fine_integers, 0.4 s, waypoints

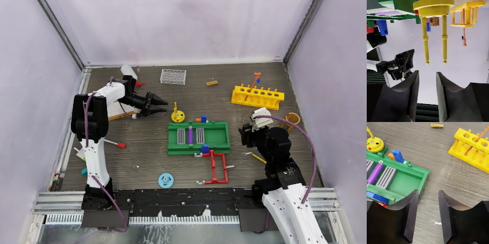R 228 -244 195, 90 31 -31, 33 -94 4, 32. L 375 78 131, -12 -88 -46, 98 -17 8, 26. Camera -171 -29 950, 50 2 -87, -1 -100 -3
22780,-24351,19506,-23781,-4421,-17299,3152,37497,7813,13082,17183,13765,-9683,2626

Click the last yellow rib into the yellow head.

20531,-26621,15807,-26793,-9277,-10563,3099,34875,12414,15847,20070,9857,-4725,2704
